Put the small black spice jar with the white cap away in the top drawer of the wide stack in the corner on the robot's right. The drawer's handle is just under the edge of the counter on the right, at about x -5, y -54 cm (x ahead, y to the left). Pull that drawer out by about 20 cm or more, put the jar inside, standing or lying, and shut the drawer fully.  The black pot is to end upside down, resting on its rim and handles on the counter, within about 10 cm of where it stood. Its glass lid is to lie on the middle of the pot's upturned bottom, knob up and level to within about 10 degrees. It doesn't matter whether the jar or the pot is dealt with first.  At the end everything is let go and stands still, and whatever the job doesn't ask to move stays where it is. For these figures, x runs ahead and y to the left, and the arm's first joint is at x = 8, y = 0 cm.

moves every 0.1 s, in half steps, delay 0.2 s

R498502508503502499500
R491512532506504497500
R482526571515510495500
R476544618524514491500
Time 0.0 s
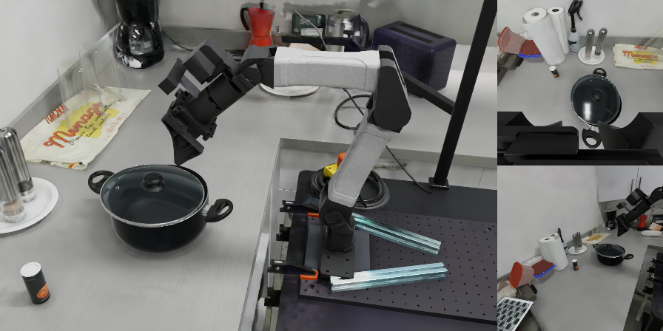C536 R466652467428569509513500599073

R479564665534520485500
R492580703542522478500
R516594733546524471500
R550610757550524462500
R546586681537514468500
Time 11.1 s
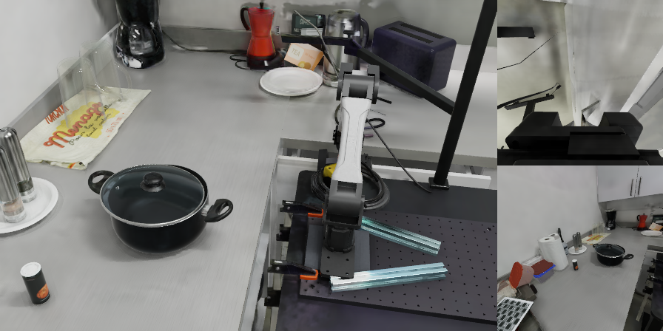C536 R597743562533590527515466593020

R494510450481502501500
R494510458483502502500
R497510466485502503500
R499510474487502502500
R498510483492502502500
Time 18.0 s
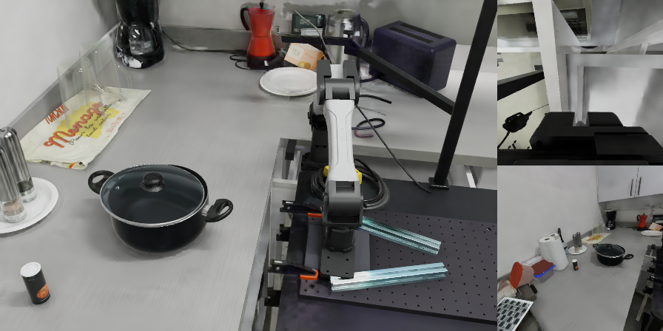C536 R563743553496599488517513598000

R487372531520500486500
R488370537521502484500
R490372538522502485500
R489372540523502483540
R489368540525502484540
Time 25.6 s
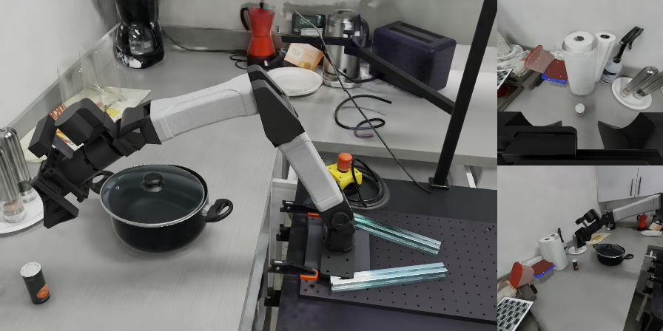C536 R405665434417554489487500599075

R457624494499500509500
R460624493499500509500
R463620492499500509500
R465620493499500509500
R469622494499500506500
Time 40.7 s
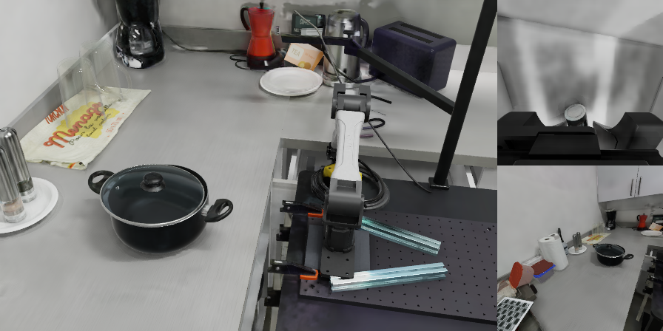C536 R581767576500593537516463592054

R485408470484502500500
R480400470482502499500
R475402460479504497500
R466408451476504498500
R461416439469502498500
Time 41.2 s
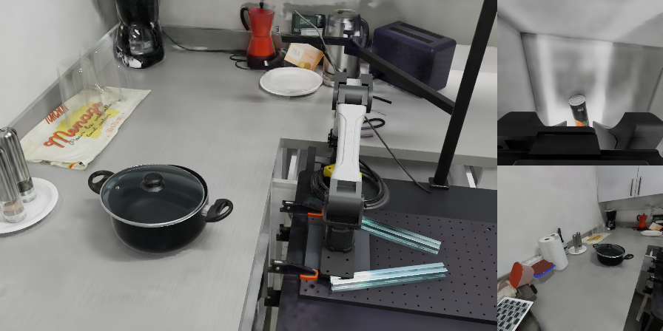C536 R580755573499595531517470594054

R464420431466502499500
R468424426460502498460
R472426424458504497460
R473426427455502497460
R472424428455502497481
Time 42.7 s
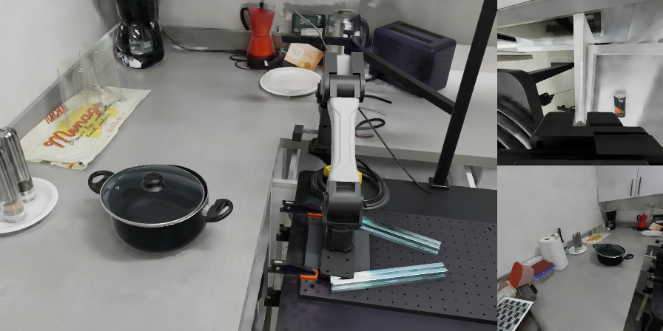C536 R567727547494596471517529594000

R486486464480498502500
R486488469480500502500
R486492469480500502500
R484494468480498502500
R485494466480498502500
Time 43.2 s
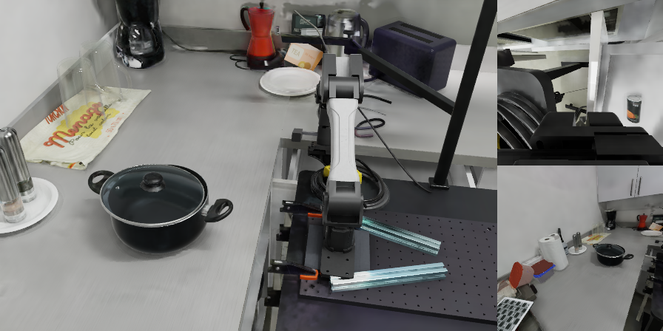C536 R566726542493592461516540590000

R486492471484498500500
R488490481488498500500
R490490485491498499500
R491490488493498500500
R491492488493498500500
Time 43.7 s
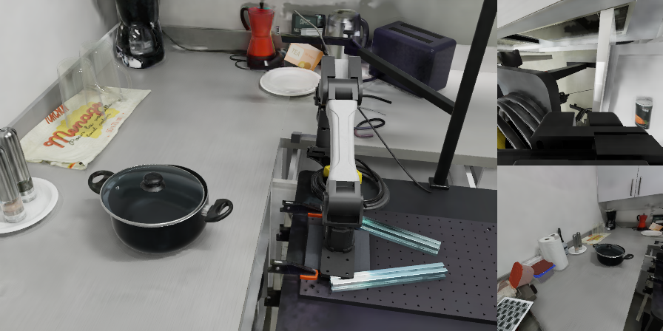C536 R565726540492589455516545588000

R493494489494498499500
R495496493
R498498496
hold
hold
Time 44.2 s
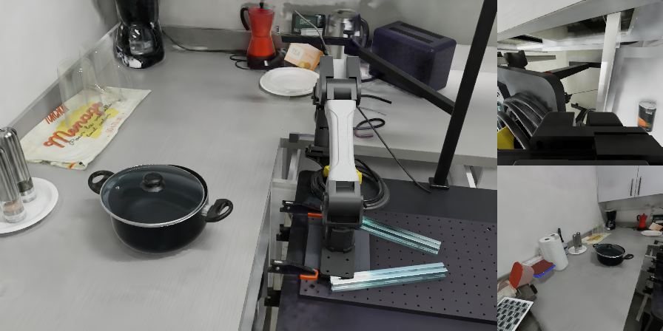C536 R564725538493588453515548587000

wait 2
R501528505504500500500
R503554511507500500500
R503574511507500500500
R503580506507500500500
R505564512513500498500
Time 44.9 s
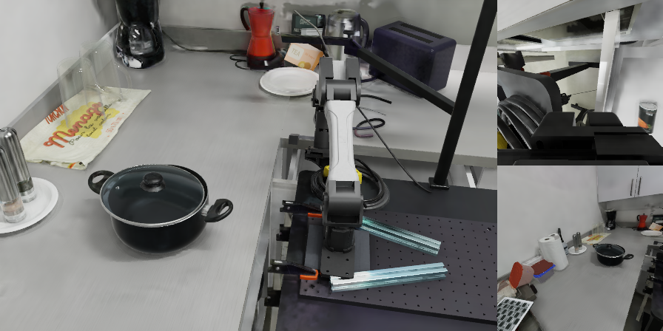C536 R564728539493588453515548587000

R505546519518500497500
R508526535524500495500
R508514542526500494500
R510504547528500495500
R512500555533500496500
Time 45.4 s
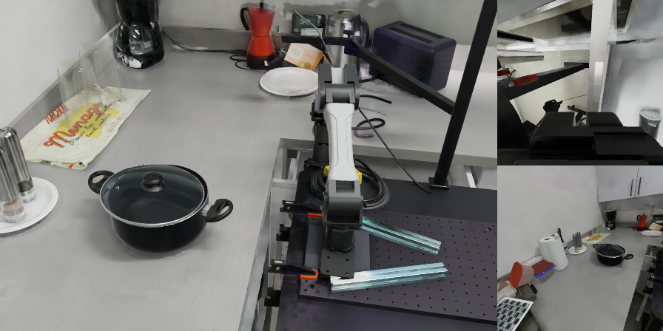C536 R564739539493590457516544588000

R513498570538498494500
R515498582545498494500
R518498598551496492500
R520498613559496490500
R521500628566496490500
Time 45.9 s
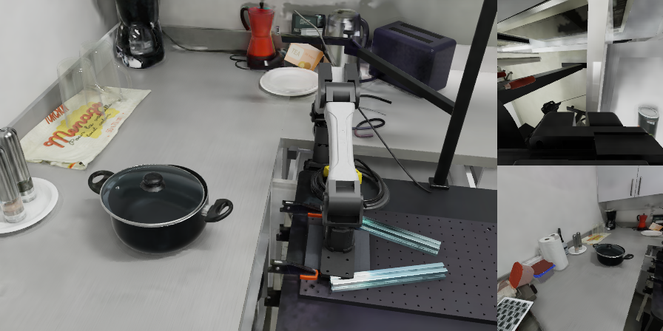C536 R564739539493591460518541590000

R525502641571496488500
R526504647574494487500
R528506652577494487500
R526508651577494487500
R525508648574494487500
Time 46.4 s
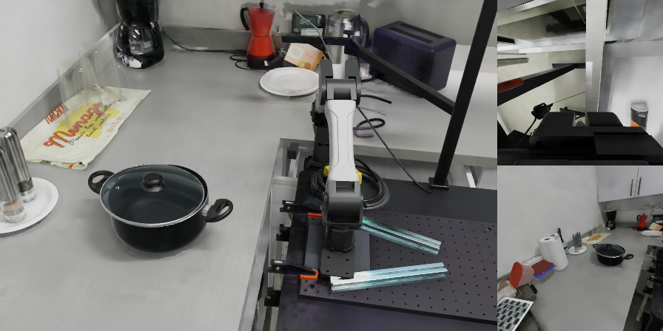C536 R564740544495596472519528594000

R522510642573494489500
R521510636569494492500
R519508628565494491500
R517506618562494492500
R514508607558494492500
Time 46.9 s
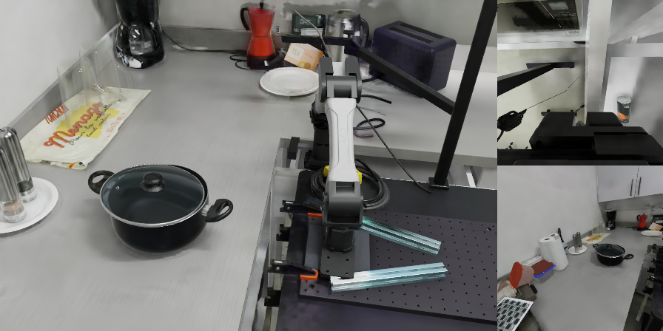C536 R567741557501600497519503598000

R512510595552494493500
R510510582547494495500
R508512569541494496500
R506514561539494497500
R507516557537494496500
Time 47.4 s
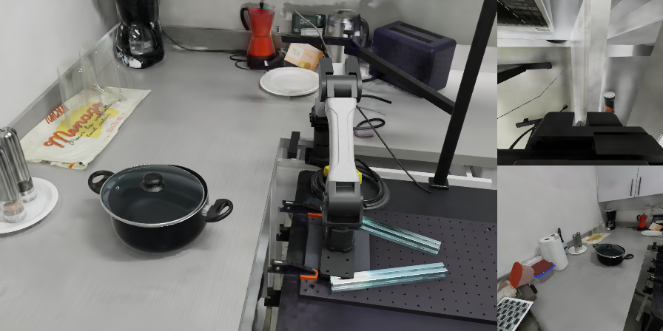C536 R569742571506597523519477595000

R508516555537494496500
R508516555537494496500
R509516553535496495500
R509512553535496495500
R510502554536496493500
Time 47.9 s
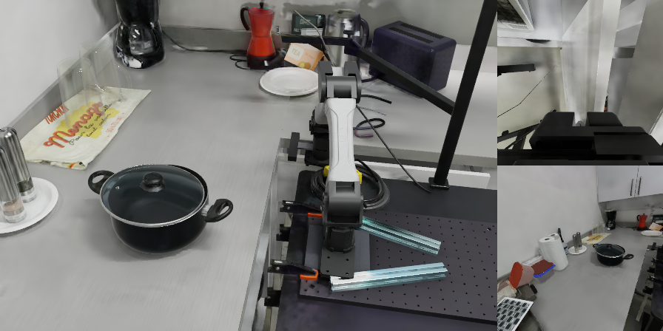C536 R570744577508592539517461590000

R511490562541496493500
R512482571543496493500
R512478579546496492500
R514472584549496491500
R516468585552498490500
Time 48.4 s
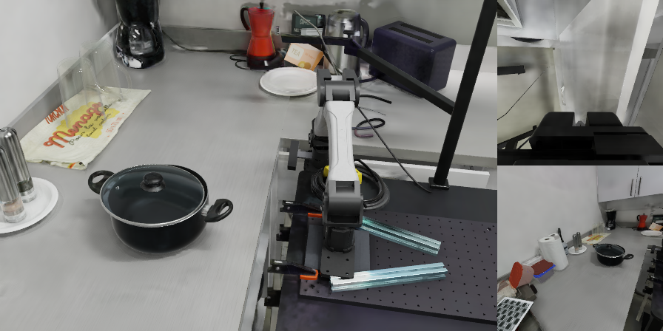C536 R570751580509588547516452586000

R517466583550498489500
R516464576547498490500
R516462569542498492500
R514458559535498492500
R515462555530498492500
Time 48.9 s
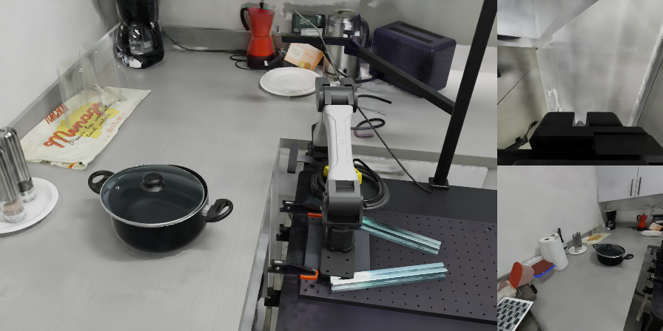C536 R571753587510578561515438577000

R513468554527498493500
R515472555527498493500
R515472550525498493500
R513470542522498494500
R512468535519500495500
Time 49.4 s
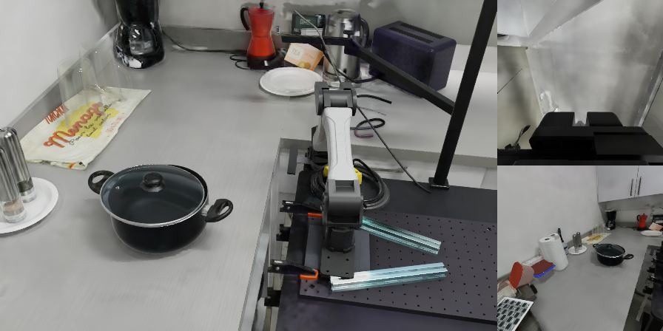C536 R571753591511573567513432572000

R512468532516500496500
R512468532516500496500
R512468532516500496500
R512468532516498496500
R512468528516498496500
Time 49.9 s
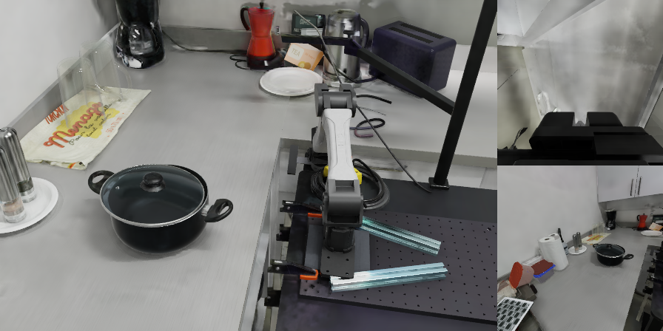C536 R571754592511572569513431571000

R510468527514500496500
R509470524513500498500
R509470521511500497500
R507472520510502499500
R506474517508502498500
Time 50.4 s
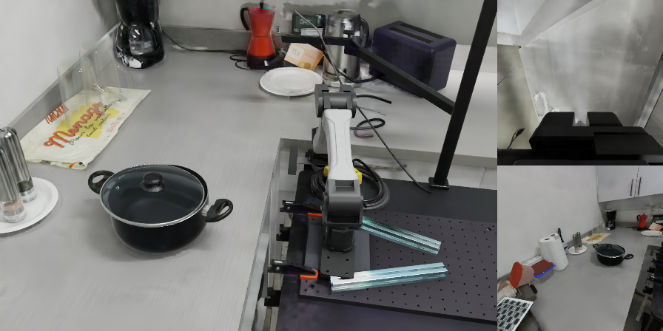C536 R572753593511570570512429569000

R505478515507502500500
R503482511
R500486507
R500486507
R501486505
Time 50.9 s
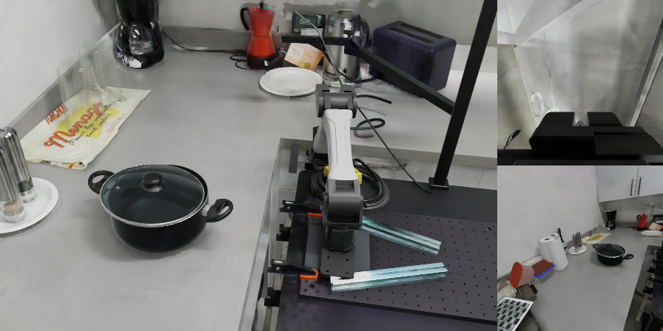C536 R572752595512568572511427567000

R500486507
R500486507
R500486507
R500486507
R500486507
R500486507
R500486507
R500506484488502500500
R500528461474502501500
R499534453469502501500
R494534425458504501500
R491536400446506501500
R482524379438510504500
R473522358433510505500
R468518350434512503500
R470536363440510505500
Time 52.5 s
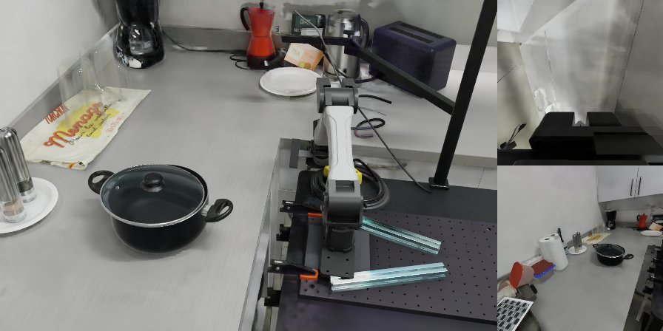C536 R574747593515573567512432572000

R466538363441510503500
R469530362442512501500
R470516356441516498500
R471500361444518498500
R472494364446520497500
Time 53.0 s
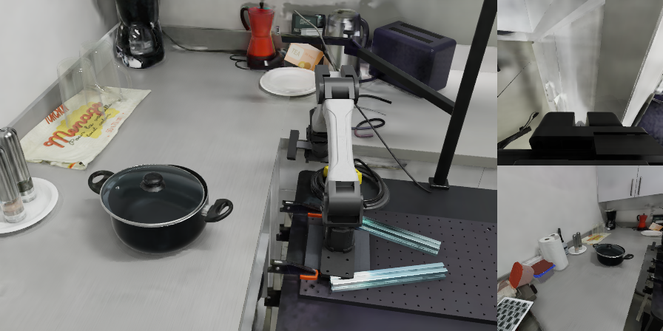C536 R572739586519580558516440578000

R478492363447522495540
R483492361448522493540
R486488363450524490540
R491482368454524487522
R486476384460522489500
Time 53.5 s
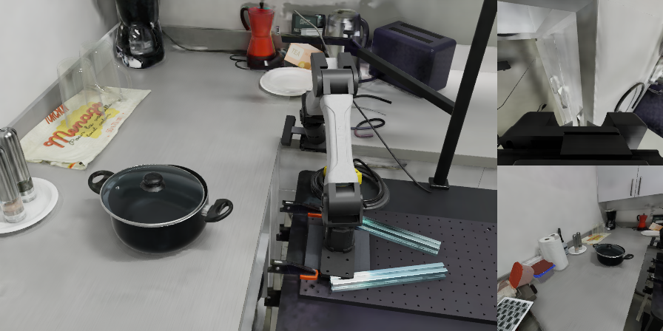C536 R569725581527581552523443579038

R482472399465518489500
R483494409466512492500
R489516415464508495500
R492536414463506497500
R495544412462504499500
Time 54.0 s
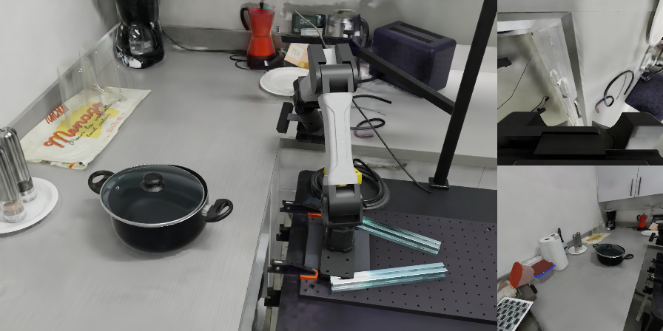C536 R568712578536579549527441576050

R493544415462504499500
R492544417463502500500
R492542422464502498500
R494538430468500500500
R498528443473500498500
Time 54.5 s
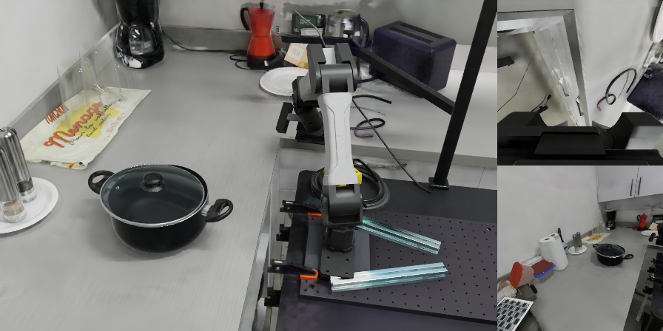C536 R567713575537581546528443577050

R503518458479500500500
R503512471485500498500
R503506483489500498500
R501504491
hold
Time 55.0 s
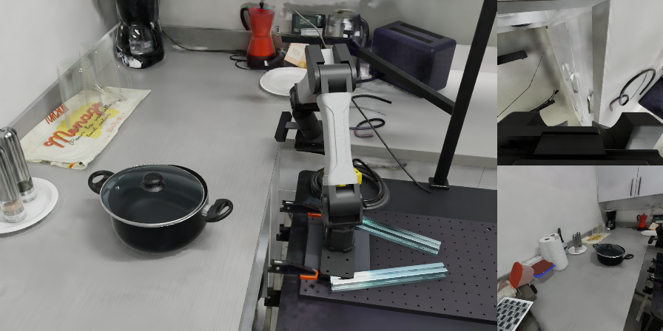C536 R567716568538585536528452583050

hold
R500498504
R499498506
R499498506
R499498506
R499498506
R499498506
R500498504
R500498504
R500500504
R500500504
R490496506503498502500
R459490507505498507500
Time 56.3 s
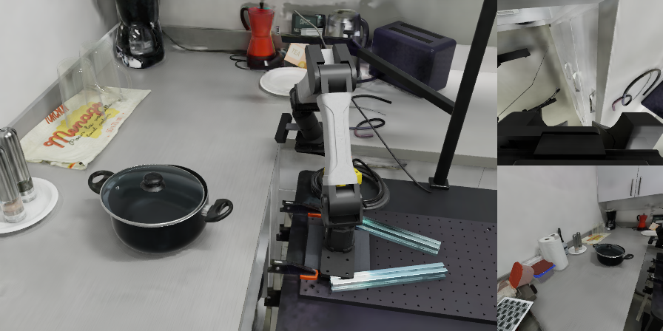C536 R567717566538586534528454584050

R413476507510494515500
R358460506516492525500
R307440495518490538500
R269424476518490549500
R245414446513490558500
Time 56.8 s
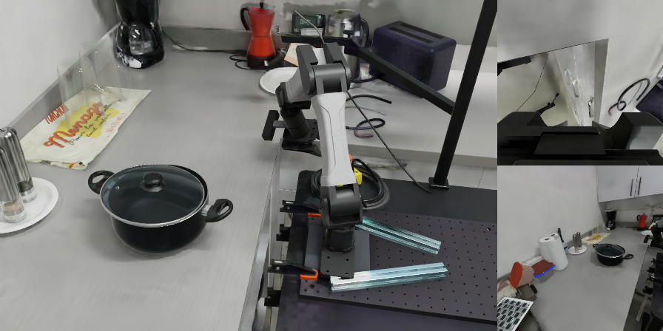C536 R553714568532586540527451583050

R236412406503490564500
R237412363492492567500
R330444386488498549500
R344444362480498546500
R351440334471498546500
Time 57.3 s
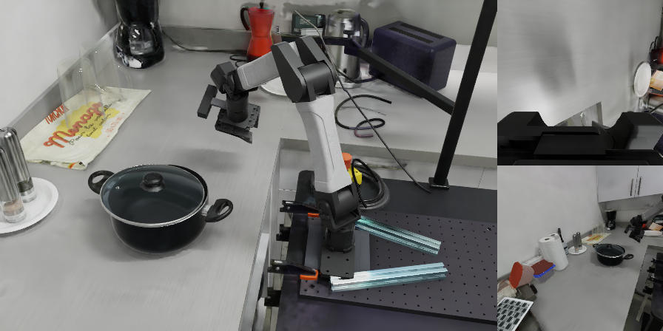C536 R499696556495586551531452582050

R337422291465494549500
R374434333473492540500
R396430325468494539500
R427436326463498532500
R438438307459496527500
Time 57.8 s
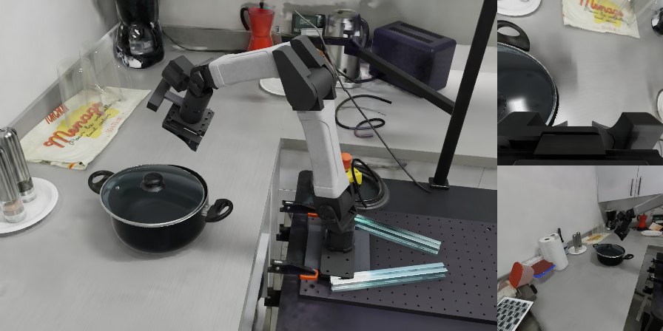C536 R466682524466585540533471590050

R444436304460490525500
R466444338463492520500
R491464396471500511500
R506484453480506502500
R512498479487506499500
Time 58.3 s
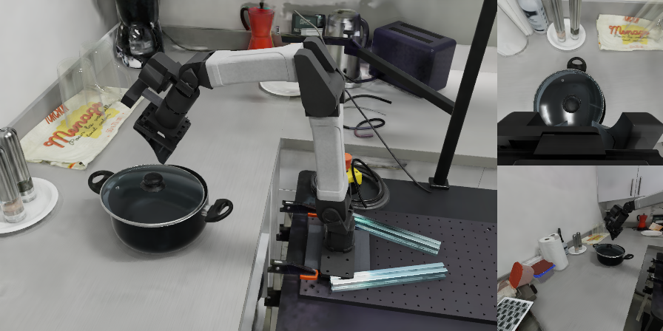C536 R453670491449583521529493596050

R513502489490504497500
R512502491492502498500
R509500492494500499500
R508500493494500499500
R508500493
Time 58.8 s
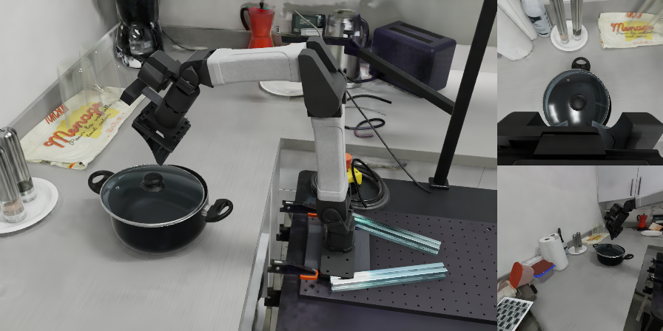C536 R453669488449584519532498595050

R507498495
R505498499
hold
hold
R501502503
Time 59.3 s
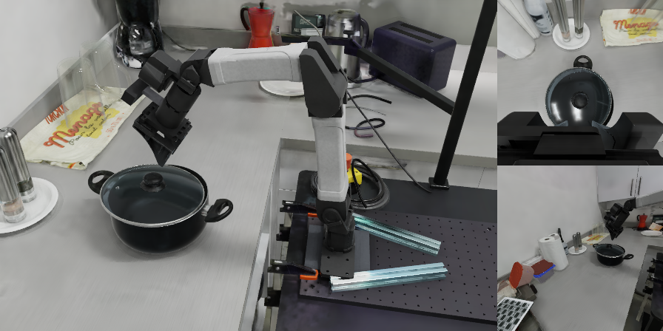C536 R454668486449585517532500595050

R501504503
R501504503
R501504503
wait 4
R475520507498498511524
R451536513496496523524
R451532513497498521514
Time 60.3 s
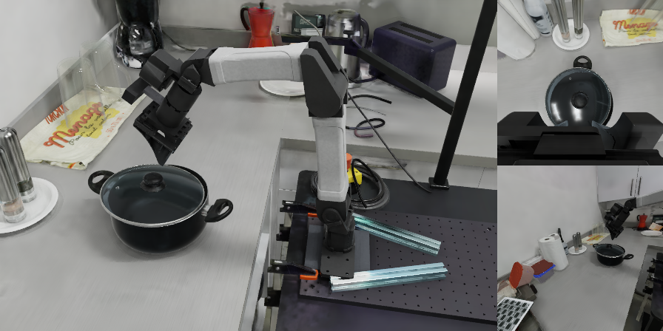C536 R454668487449584517532500595055

R450538515497498521500
R448542514496498519500
R459546511496498514500
R466554511496498507500
R468546507497500505500
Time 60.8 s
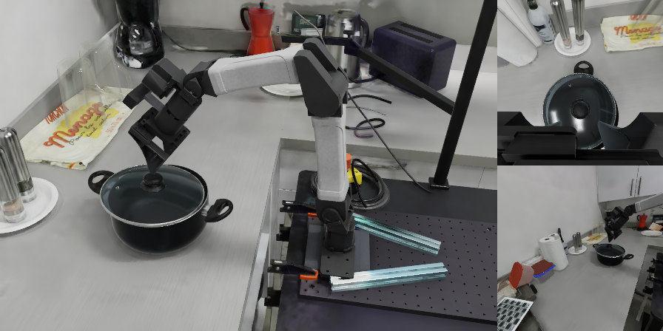C536 R449675489441580515531505595075

R468542507497500505500
R475536504
R480536502
R485534503497500501500
R485534503498498499500
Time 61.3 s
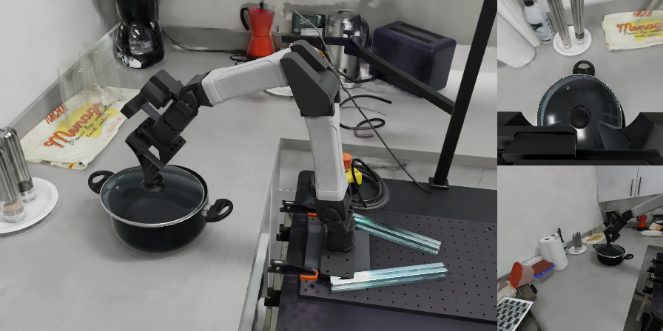C536 R446681490440579514532507595075

R486536501498498496500
R487536502
R487534502
R487524502
R488520500
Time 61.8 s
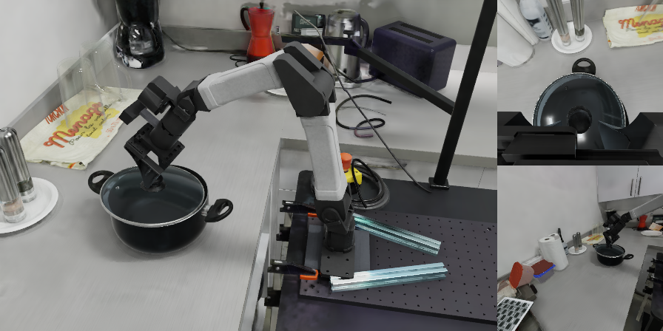C536 R445685490441580513532508595075

R491518499
R491520499
R494520499
R494520499
R497518498
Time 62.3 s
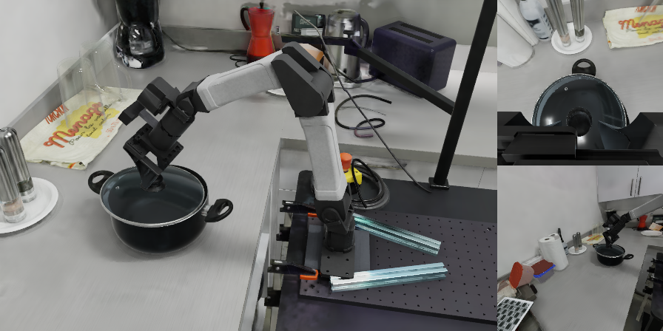C536 R444686491441579514532508595075

R497512498
R497502498
R496498500
hold
hold
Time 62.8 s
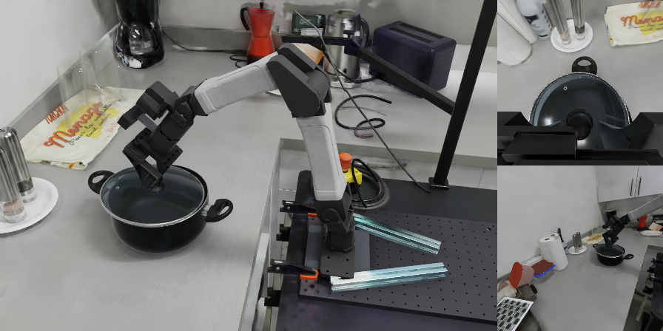C536 R444688490441580513531508595075

hold
R500498500500500500460
R500498500500500500460
R498498499500500500460
R502502501499502497460
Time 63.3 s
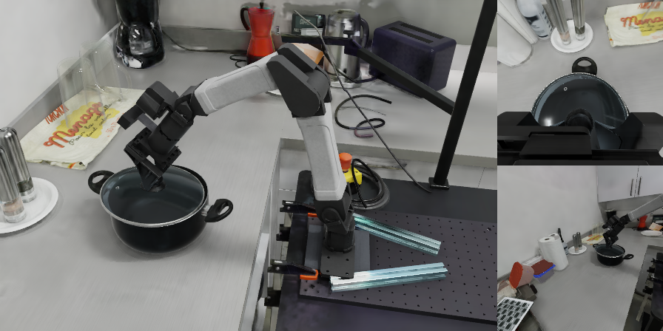C536 R443688490441580512531508595053

R502502504501502498460
R502502504501502498460
R514488499501502491490
R525472493500502484490
R524452486503500479490
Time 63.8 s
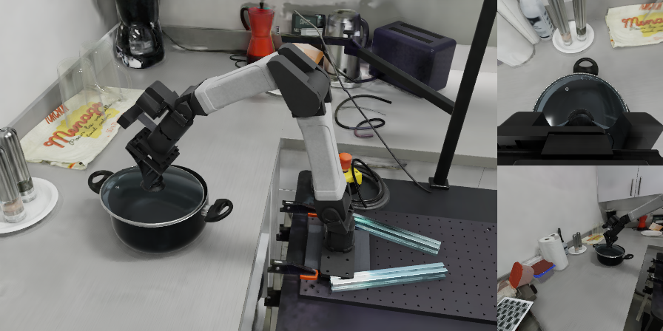C536 R443688490440579512530509595044

R521430480507498479490
R502418464510492487490
R481408452513486498490
R464418438511480509490
R459430430508478514490
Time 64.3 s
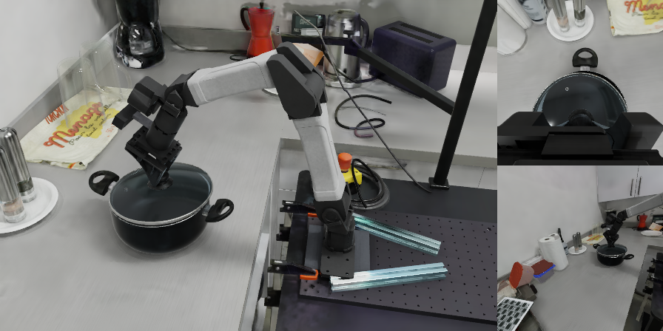C536 R448684487454588512531503595044

R462446425505478515490
R465452424505478515490
R463452423504478516490
R459450423505478519490
R457448422504478521490
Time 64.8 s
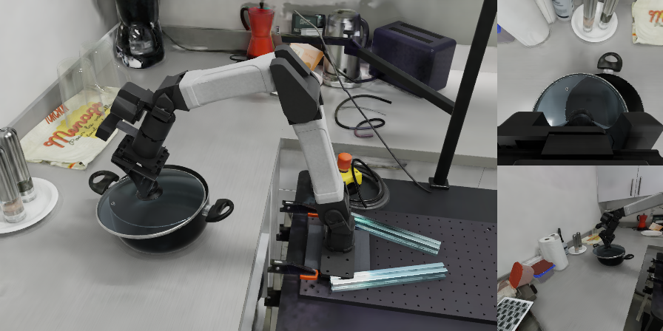C536 R444680471454589506516501599044

R456450424504478521490
R454452423502478520490
R453454422501480522490
R454458420501480522490
R456460420501480522490
